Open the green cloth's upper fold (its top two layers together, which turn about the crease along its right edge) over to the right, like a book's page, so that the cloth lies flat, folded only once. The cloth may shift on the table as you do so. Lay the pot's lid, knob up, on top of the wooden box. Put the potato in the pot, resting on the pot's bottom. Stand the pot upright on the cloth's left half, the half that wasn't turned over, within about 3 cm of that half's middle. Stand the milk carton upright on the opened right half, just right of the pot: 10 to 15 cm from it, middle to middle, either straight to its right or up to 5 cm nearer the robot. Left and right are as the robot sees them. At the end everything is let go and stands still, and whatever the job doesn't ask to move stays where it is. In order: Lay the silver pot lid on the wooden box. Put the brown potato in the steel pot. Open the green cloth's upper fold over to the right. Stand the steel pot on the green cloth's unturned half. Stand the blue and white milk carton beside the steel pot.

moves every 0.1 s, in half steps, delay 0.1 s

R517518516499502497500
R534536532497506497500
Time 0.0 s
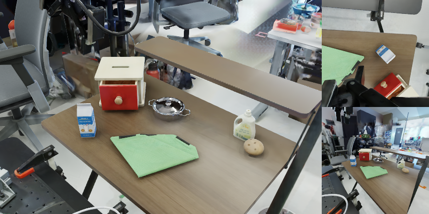C534 R454563396477597511423475559088e396458303

R551554548496508494500
R548546546495508496500
R553550553493508495500
R558550557494510493500
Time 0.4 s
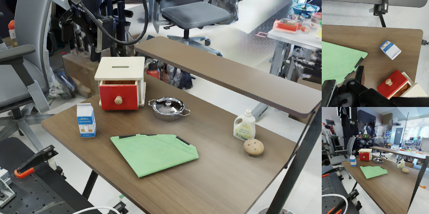C534 R458569400479597511425477561088e400458309

R566554563495510491500
R554542551495508491500
R556544552494508493500
R561546556495508491500
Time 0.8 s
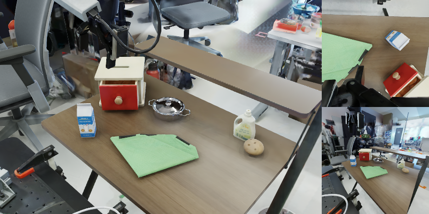C534 R465577406481598510427479565088e407459318

R567552561493510491500
R554542551494508493500
R555548554494508493500
R560550558495510491500
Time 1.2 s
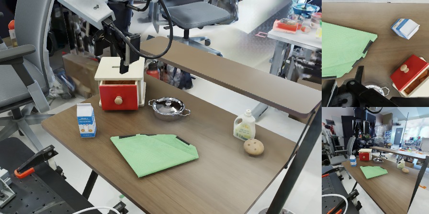C534 R471584412484598509429482568088e413462326

R566554563494510489500
R556542552495508491500
R557546555495508491500
R563548557495510491500
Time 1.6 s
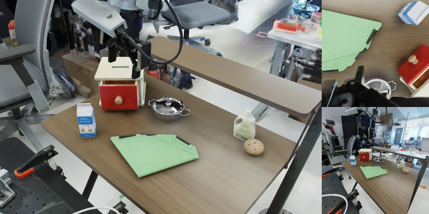C534 R478591419487599507431486571088e419467335

R569554562495510491500
R558544553495508491500
R560548554495508491500
R563552555495510491500
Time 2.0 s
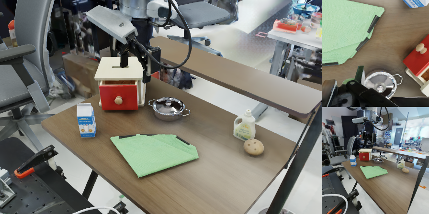C534 R484598425490599506433489573088e425473343

R572556561494510489500
R561544550496508489500
R563550551494510489500
R564552554493514486500
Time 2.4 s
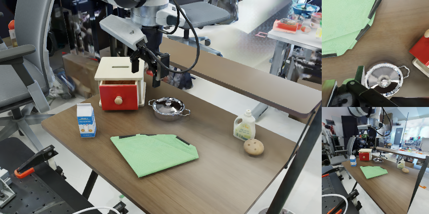C534 R491605432492600504436492576088e429480350

R569558558491516485500
R570568560493512486500
R566572559496508489500
R564570554497506492500
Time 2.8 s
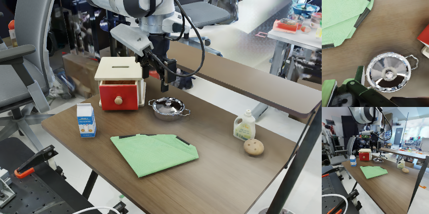C534 R497613438497600501440497580088e433488357

R554554541497504492500
R545546532498504495500
R535538524498502495500
R531532520
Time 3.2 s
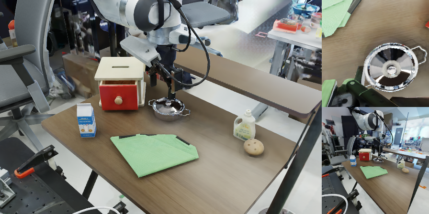C534 R502623443498600500441499581088e436498363

R526528515
R524524515
R523520512
R523518512
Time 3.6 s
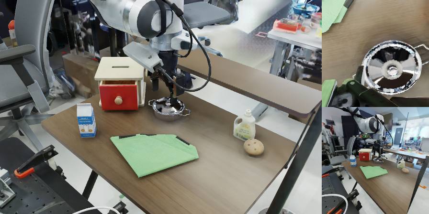C534 R504627444498600500441499581088e438502365

R524516510
R524516510
R522512509
R520508509
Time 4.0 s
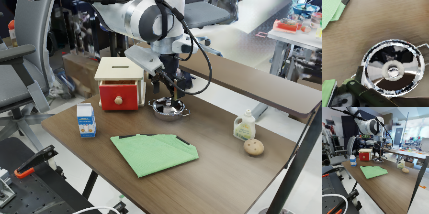C534 R504630445498600500441499581088e438505366

R518502508
R517500507
R517498505
R514498504
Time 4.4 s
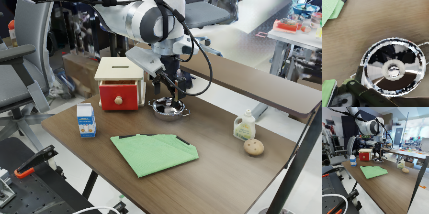C534 R505631445499600500441499581088e439506366

R510500502
R506502501
hold
hold
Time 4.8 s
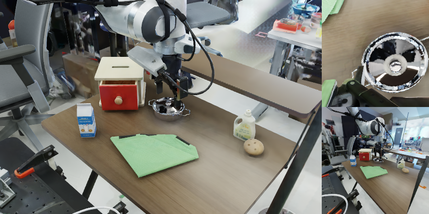C534 R507631446500600500442500581088e439507367

hold
hold
hold
R499504502500500500460
R498510504500500500460
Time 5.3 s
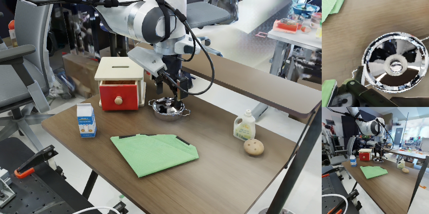C534 R507631446500600500442500581087e439507367

R500516504500500500460
R499520506500500500460
R499516506500500500469
R499510506502500501479
